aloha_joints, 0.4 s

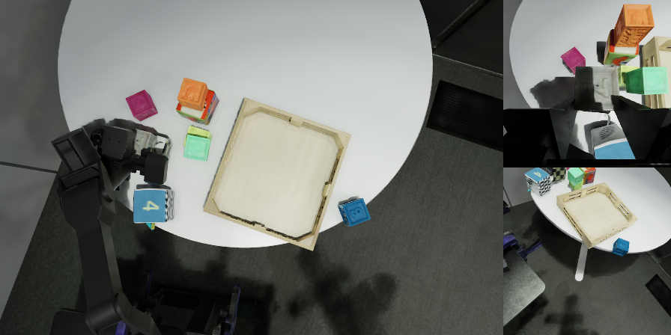R joints 42 135 112 -40 19 32, 455 333 135, 53 5 -84, 9 -100 1, 44. Camera 416 48 942, 10 3 -99, 32 -95 0
[0.730, 2.359, 1.951, -0.690, 0.329, 0.554, 0.51]

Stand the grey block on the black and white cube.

[0.729, 2.373, 1.923, -0.645, 0.330, 0.559, 0.39]
